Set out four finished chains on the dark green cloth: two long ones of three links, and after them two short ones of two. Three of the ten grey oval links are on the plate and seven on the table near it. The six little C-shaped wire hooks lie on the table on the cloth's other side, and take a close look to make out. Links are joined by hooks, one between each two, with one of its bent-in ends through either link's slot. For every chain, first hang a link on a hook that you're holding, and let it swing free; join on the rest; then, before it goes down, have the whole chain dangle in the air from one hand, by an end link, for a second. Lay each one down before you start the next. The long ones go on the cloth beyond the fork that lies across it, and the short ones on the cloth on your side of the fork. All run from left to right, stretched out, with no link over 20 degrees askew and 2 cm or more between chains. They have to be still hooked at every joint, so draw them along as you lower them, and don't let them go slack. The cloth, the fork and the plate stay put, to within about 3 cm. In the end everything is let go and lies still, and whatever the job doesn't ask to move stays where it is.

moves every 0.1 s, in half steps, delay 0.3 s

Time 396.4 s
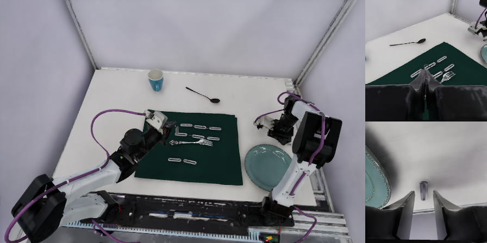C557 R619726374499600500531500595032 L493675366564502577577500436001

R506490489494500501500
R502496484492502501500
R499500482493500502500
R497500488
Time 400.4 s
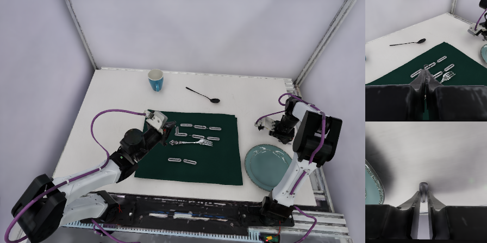C557 R621729375500600500530500595012 L493675366564502577577500436001

R498500496
R498502496
R498502496
R498492496
R498482496
R498462496
R497442498
R486414505510504513500
R476390515523510525500
R443372512535514537500
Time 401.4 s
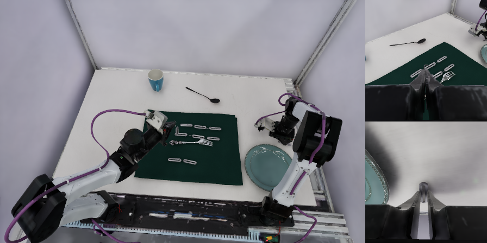C557 R620729372499600496530504595012 L493675366564502577577500436001

R417360507540518543500
R384364500541518546500
R361376495537518548500
R361404488527516543500
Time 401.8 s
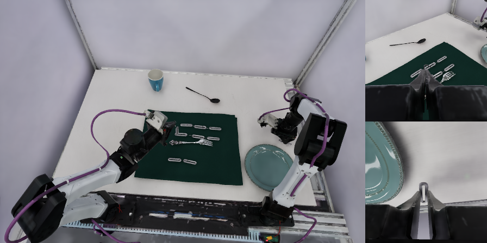C557 R617719371489599500533504594012 L493675366564502577577500436001

R369422491523512540500
R385432496521512536500
R416446499517512528500
R418444503518512526500
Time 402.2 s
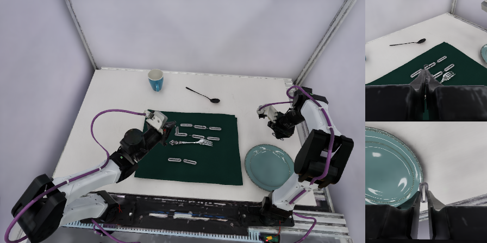C557 R598702368470594516540497591012 L493675366564502577577500436001

R414440505519512524500
R402436504523510525500
R417440510523508522500
R418438513526510522500
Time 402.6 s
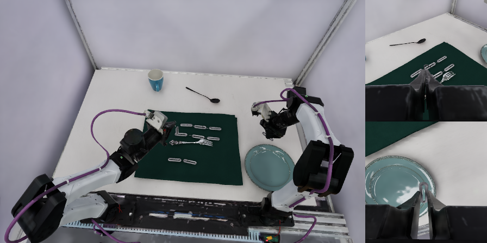C557 R587698365462590519545500589012 L493675366564502577577500436001

R418440516525512524500
R405440513526510525500
R418440516525508524500
R418438518526510525500
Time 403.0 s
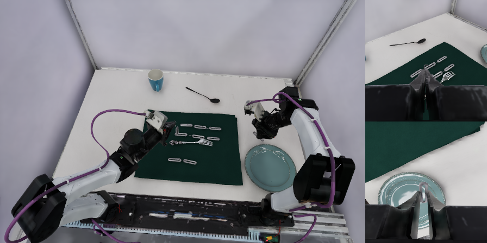C557 R577694363457587523547500588012 L493675366564502577577500436001

R416438519526512525500
R402438516527510528500
R414438518526508525500
R419434521528510526500
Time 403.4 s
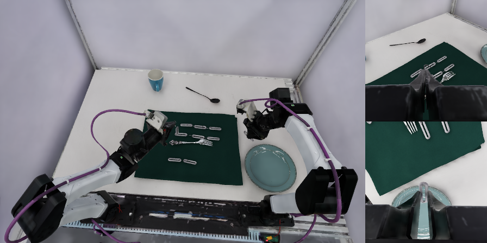C557 R564689361451582529551500586012 L493675366564502577577500436001

R418434523528512526500
R406432522528512526500
R419434521528510523500
R419432527529514525500
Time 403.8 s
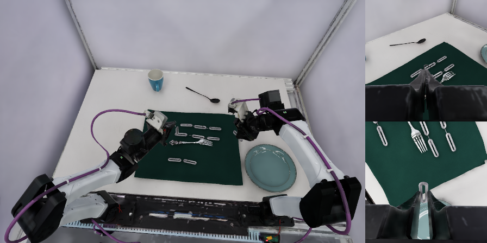C557 R552686360446577533553501585012 L493675366564502577577500436001

R419432527529516527500
R408428526533516530500
R418426526531512529500
R419420531531516531500
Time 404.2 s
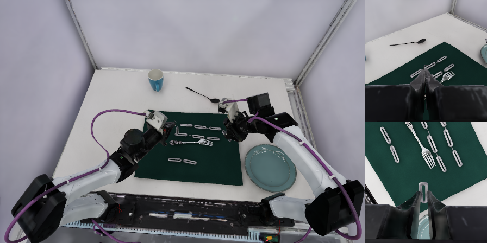C557 R541683358442573537555501584012 L493675366564502577577500436001

R415418533532518534500
R403416529533516535500
R413422525532512534500
R415418533532516537500
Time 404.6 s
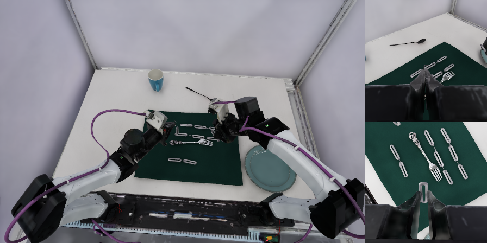C557 R531681357439568542557500582012 L493675366564502577577500436001

R412420536531518539500
R402420536531518541500
R411422531530514540500
R422422536526514535500
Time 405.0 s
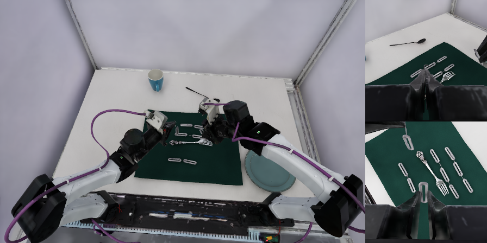C557 R519678357435559548559500581012 L493675366564502577577500436001

R433420542523512530500
R436420542521510526500
R437410537522506524500
R443402535524506528500
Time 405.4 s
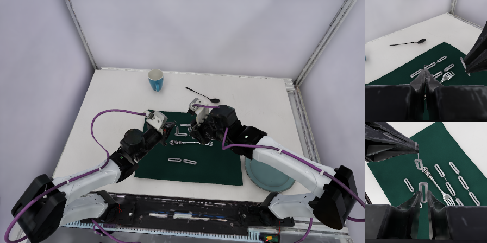C557 R509677358433553553562500578012 L493675366564502577577500436001

R450400530524504528500
R455406529522504527500
R457408527521504526500
R454410528521504526500
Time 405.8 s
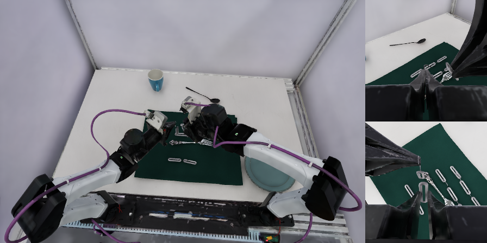C557 R503678360435553554563499577012 L493675366564502577577500436001

R453410525521504526500
R459410524521504526500
R466410522521504526500
R470410523521504526500
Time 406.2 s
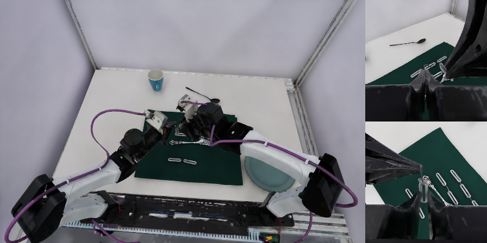C557 R500677361435552555564499577012 L493675366564502577577500436001

R472412521521502526500
R472412521519502524500
R473412519519502524500
R474418518519502524500
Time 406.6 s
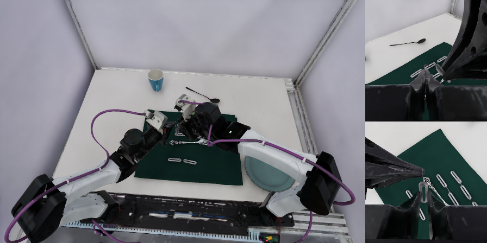C557 R499677361435552555564499577012 L493675366564502577577500436001

R480442513514502518500
R490464507509500512500
R496476505506500509500
R498482503504500505500
